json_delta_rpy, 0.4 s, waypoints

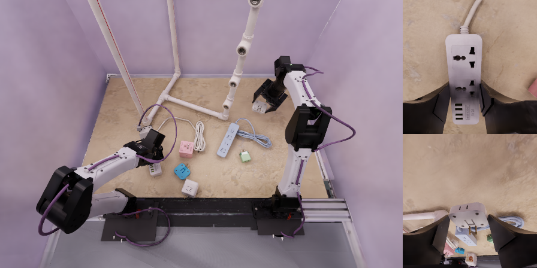R 462 -283 108, 24 8 -97, -64 -74 -22, 71. L 221 231 22, 47 18 -87, 30 -95 -3, 49. Camera -108 10 855, 48 0 -88, 0 -100 0

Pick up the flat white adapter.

{"right": {"position": {"x": 0.6, "y": 1.6, "z": -5.4}, "rotation": {"roll": 0.2, "pitch": 0.5, "yaw": 0.2}, "grip": 0.34}, "left": {"position": {"x": 1.9, "y": -3.0, "z": 0.2}, "rotation": {"roll": -0.7, "pitch": -0.1, "yaw": -0.4}, "grip": 0.09}}
